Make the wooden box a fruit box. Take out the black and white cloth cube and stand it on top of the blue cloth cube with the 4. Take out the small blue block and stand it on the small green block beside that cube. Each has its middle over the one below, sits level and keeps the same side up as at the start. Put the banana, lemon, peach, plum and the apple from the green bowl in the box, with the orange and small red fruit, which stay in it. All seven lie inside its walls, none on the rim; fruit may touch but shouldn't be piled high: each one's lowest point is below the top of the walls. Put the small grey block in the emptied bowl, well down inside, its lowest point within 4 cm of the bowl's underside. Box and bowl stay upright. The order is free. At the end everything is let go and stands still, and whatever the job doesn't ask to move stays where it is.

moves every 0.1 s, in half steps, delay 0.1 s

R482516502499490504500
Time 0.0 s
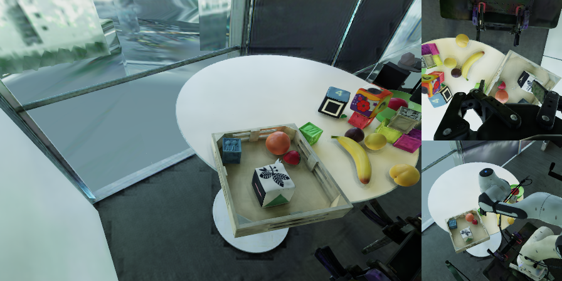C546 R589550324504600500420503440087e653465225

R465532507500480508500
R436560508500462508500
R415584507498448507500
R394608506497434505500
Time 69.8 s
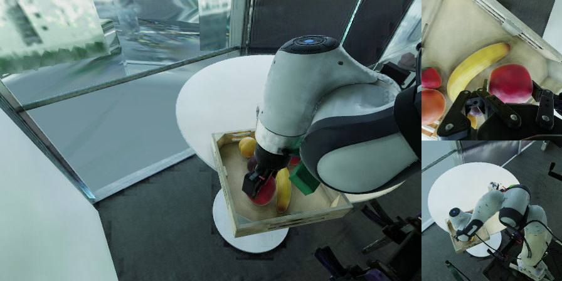C546 R534617323500600500427500431081e608473276

hold
hold
hold
hold
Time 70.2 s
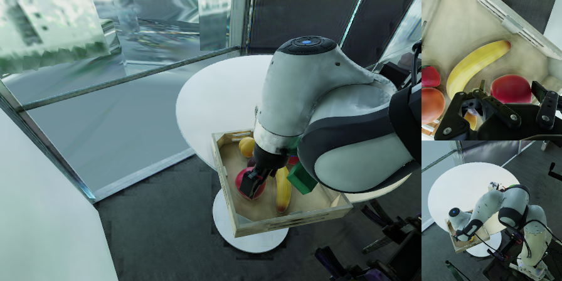C546 R533618323500600500427500431086e608473277

hold
hold
hold
hold
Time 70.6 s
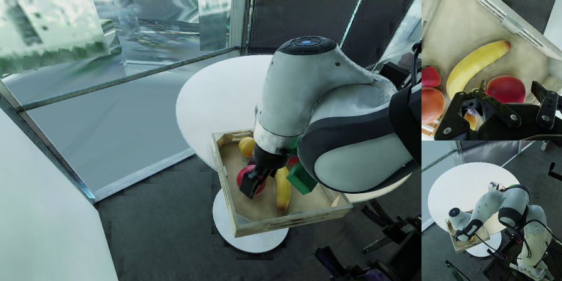C546 R533618323500600500427500431086e608473276

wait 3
R509470496
R515442494
R550416508
R582396521
R623404539500496500494
R651420550500494500494
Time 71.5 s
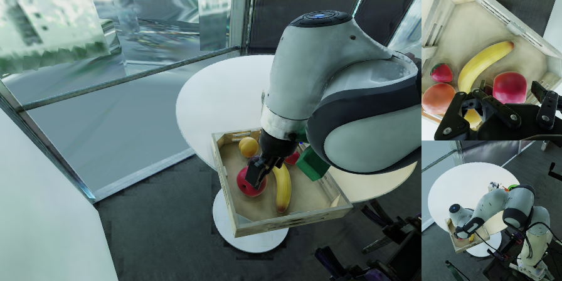C546 R538608326501600500427501432085e613470272

R669442554498492500495
R673458555499492502500
R670470554497492503500
R666476553497492503500
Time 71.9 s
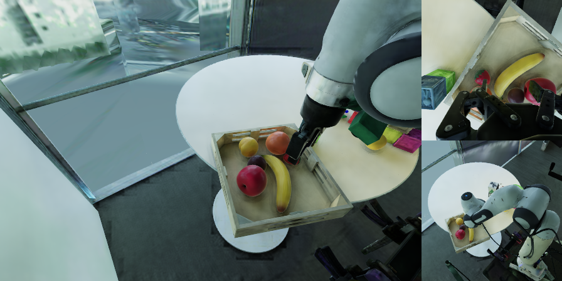C546 R561600337501600501428502431079e623465265

R664480553497492503500
R660482554499492502500
R658484555499492502500
R658484555499492502500
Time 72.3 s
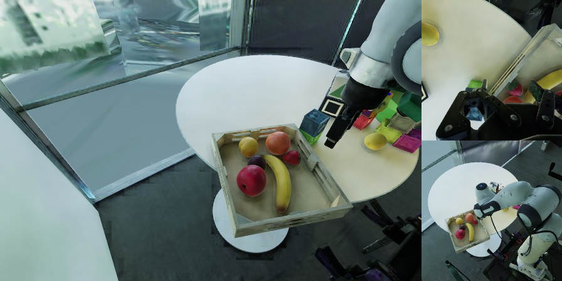C546 R586598348501600501429502429079e630463263

R658484555499492502500
R659486557499492502500
R657484559499492502500
R655484564499490502500
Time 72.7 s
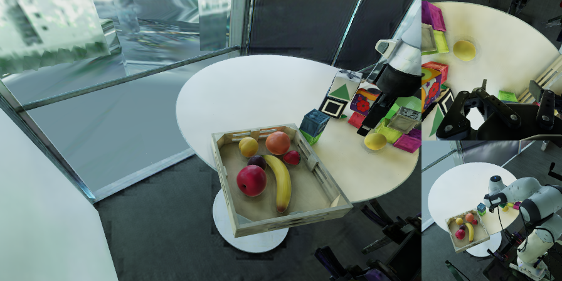C546 R610597358501600501430501428079e635463264

R654486570498490500500
R653490575498490500500
R649496576496492501500
R645498577496492501500
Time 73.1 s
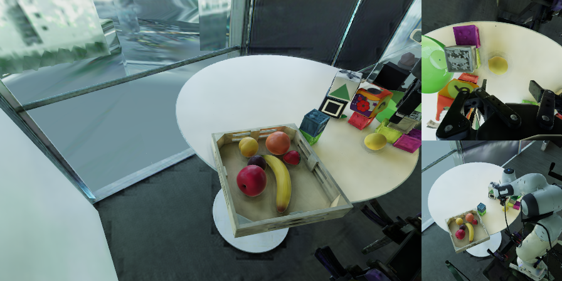C546 R635594367501600502432502427079e638463267

R618502567497492503500
R591504559497492503500
R550506541497494503500
R521506526497494503500
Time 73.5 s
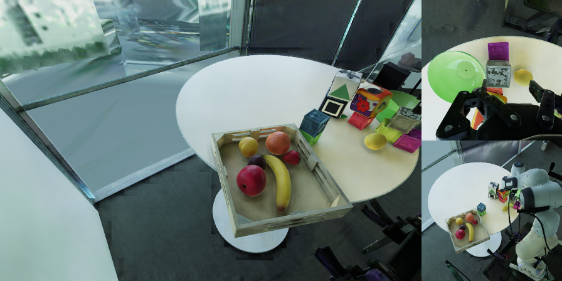C546 R654593376502600501433502426079e640465274

R502504516497496505500
R496502509497496505500
R498500507497496505500
R498500507499496504500
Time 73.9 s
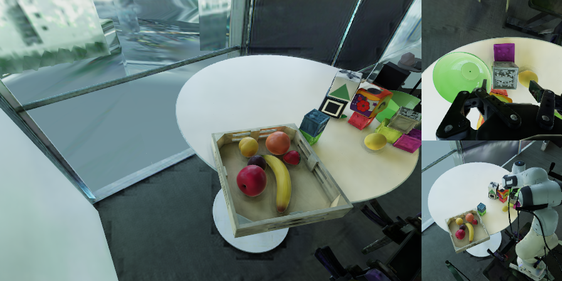C546 R655594377502600501433502425079e640466277

R498500507
R501502504
hold
hold
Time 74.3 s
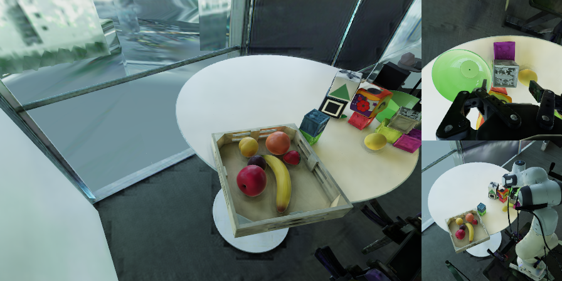C546 R655594378500600500435500424079e640467277

hold
hold
hold
hold
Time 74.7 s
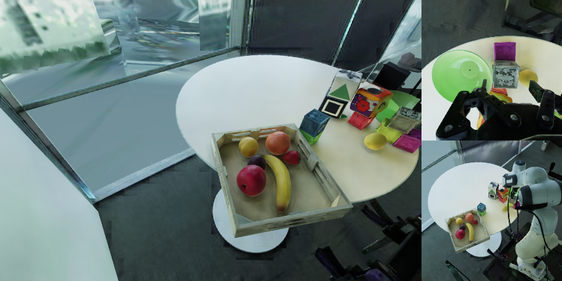C546 R655594378500600500435500424079e640467278

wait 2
R499522502
R500544508
R500556506
R502560508
R503550503
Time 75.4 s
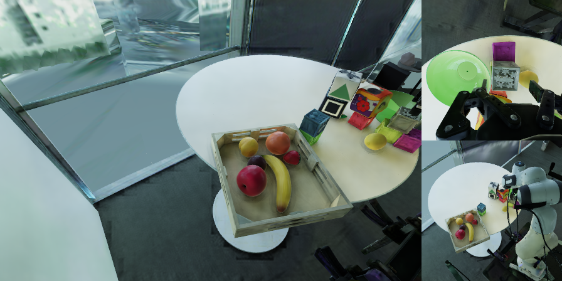C546 R655597378499600499434499425079e640467280

R502538500
R502524500
R502512500
R502506500
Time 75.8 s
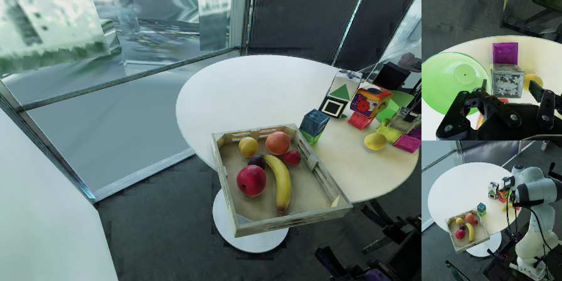C546 R655604378500600498434498425079e639469284

R500504500
R500504500
R500504500
R500504498504498499460
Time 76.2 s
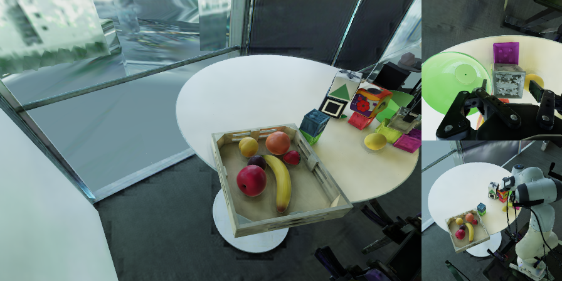C546 R655604378500600499434499425079e639470284

R499500496502500500460
R499498496500500500460
R500496498500500500460
R500496498500500500460
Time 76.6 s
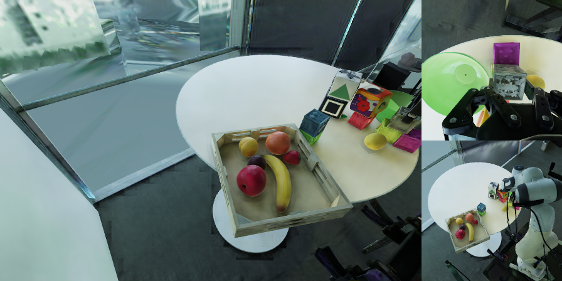C546 R655605378500600500435500424054e639470284

R500496498500500500460
R500496498500500500460
R500496498500500500460
R500496498
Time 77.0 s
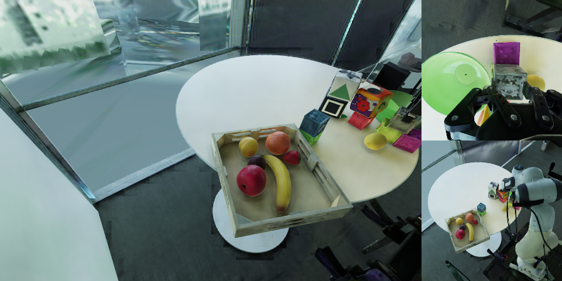C546 R655604378500600500435500424050e639469284

hold
hold
hold
hold
hold
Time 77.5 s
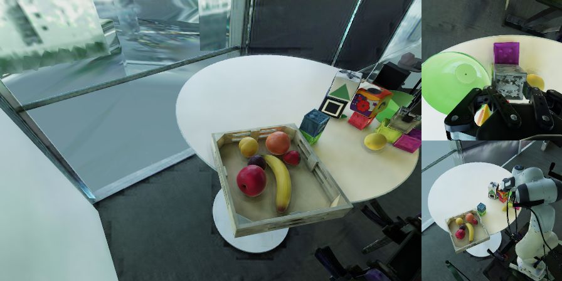C546 R655604378500600500435500424050e639469283

hold
R500476494
R499452488
R502402491498498500490
R506362492498496500490
R524346521500482498490
R541348547499472496490
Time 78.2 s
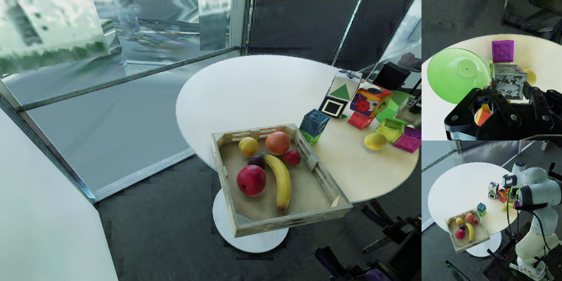C546 R654592378498600501436500423050e640466277

R565404593499454494490
R585462633497442495490
R585540639494444493490
R575600640491450496490
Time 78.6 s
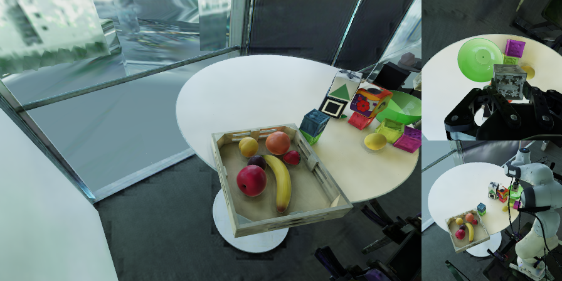C546 R661573388499600504455503411050e642466275

R547628597489468497490
R524628560491480498490
R508588539496490499490
R501544529
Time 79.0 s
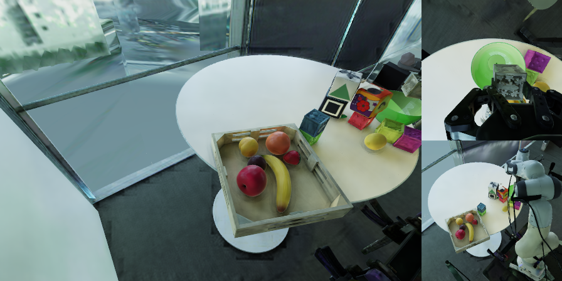C546 R668589398500600499470500405050e642474292

R501512527
R502500524
R503502522
R502504518
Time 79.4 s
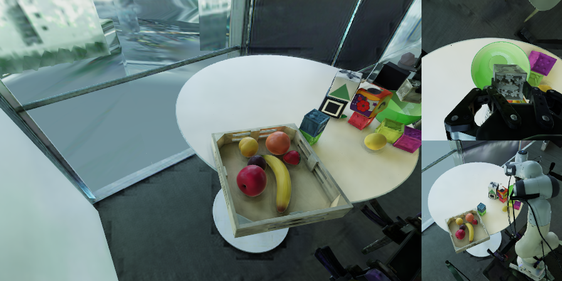C546 R668592400500600499472499404050e642476295

R502508514
R503510512
R502510508
R501508504
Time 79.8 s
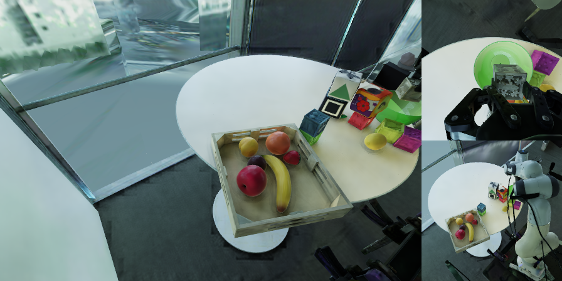C546 R668592401500600500472500404050e642477296

R500502502
hold
R500496498
R500496498
